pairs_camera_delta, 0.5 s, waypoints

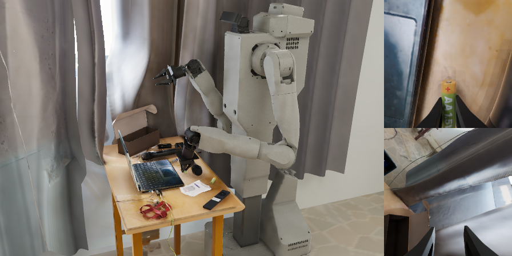R -185 -245 1965, -92 37 -12, -38 -92 10, 31. L -41 211 1902, -20 84 50, 86 -9 50, 13. Camera 874, 0 -94 -34

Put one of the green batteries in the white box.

R: position x=+0 y=+0 z=+0 grip=+1 | L: position x=-33 y=-81 z=-1 rotation rx=-1.9 ry=+6.1 rz=+5.4 grip=-5
